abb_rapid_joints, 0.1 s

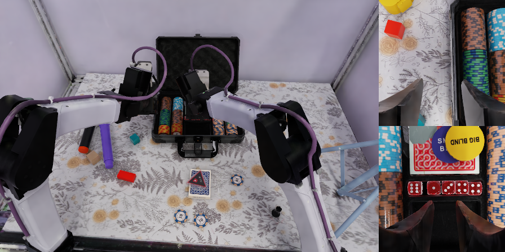R joints 37 132 106 -22 26 24, 494 -3 72, 74 2 -67, 5 -100 3, 27. L joints -22 105 69 -3 -19 -15, 472 171 119, 82 3 -57, 4 -100 0, 44. Camera -112 -12 712, 65 4 -76, 7 -100 0
T_ROB_R: MoveAbsJ [37.0,132.4,105.6,-22.4,25.7,23.8], vmax, fine, tool0;
T_ROB_R: g_MoveTo 26.5;
T_ROB_L: MoveAbsJ [-21.9,104.6,69.2,-3.0,-19.4,-14.6], vmax, fine, tool0;
T_ROB_L: g_MoveTo 43.8;

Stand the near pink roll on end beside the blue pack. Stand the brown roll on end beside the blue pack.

T_ROB_R: MoveAbsJ [33.4,120.9,90.5,-12.1,24.3,19.2], vmax, fine, tool0;
T_ROB_R: g_MoveTo 26.1;
T_ROB_L: MoveAbsJ [-27.4,108.6,73.7,-5.9,-24.9,-19.1], vmax, fine, tool0;
T_ROB_L: g_MoveTo 44.1;
